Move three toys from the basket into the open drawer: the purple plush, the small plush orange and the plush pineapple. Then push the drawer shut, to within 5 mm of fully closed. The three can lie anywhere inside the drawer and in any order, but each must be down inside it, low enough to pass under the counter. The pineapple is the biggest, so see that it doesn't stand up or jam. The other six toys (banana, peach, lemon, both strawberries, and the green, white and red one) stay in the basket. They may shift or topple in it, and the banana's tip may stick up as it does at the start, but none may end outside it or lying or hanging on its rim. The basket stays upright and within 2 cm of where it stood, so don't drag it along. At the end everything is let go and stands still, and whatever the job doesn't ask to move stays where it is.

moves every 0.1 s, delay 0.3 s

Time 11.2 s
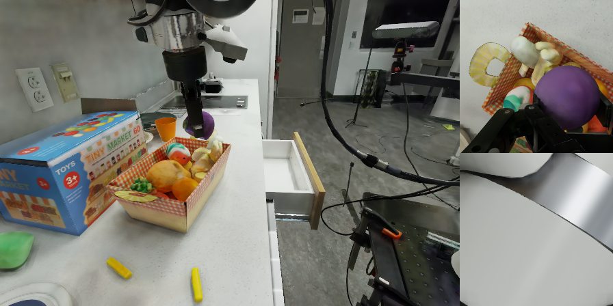C527 R482545370507597522519521404058e593452330

R509500493497499499490
R508499494
R507498495
R505497497
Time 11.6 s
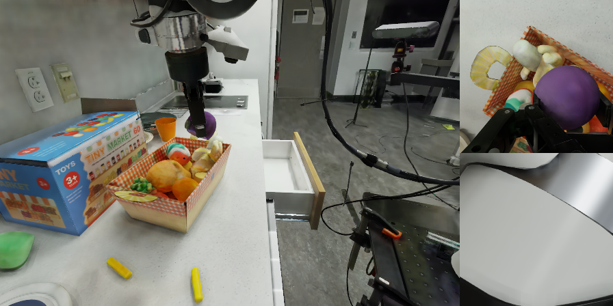C527 R483546369507597521519520404058e594452330

R504497499
R502499501
hold
hold
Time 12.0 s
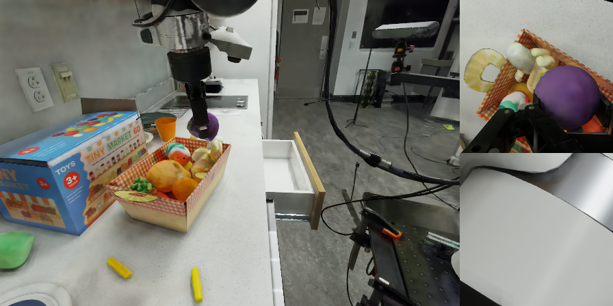C527 R485545368508598520520518404058e595451330

R498501500
R498501500
R497501500
R498501500
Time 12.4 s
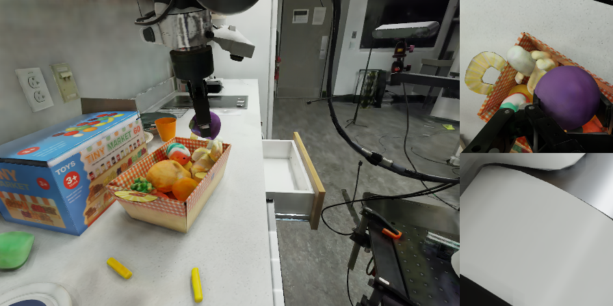C527 R485545368508598520520518404058e595451330

R498501501
R498501501
R498501501
R506501513
R515501526
R529501546
R541500561
R549498570
R554497572
R555496570
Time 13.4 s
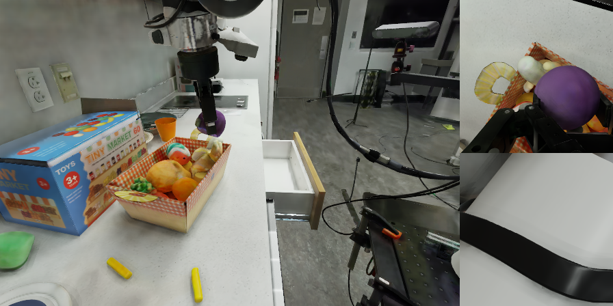C527 R491546378509598520520518404058e597450332

R554497568
R553498567
R551498567
R550499568
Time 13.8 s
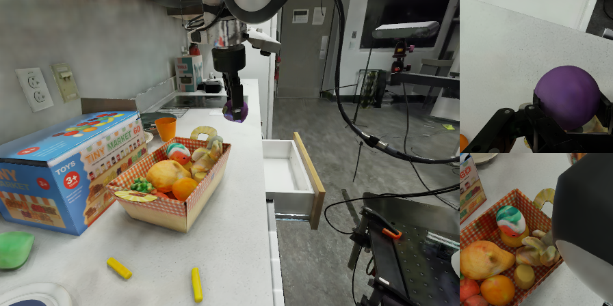C527 R507546402510598519519517403058e603448335

R549498569
R549499570
R548500571
R545508572
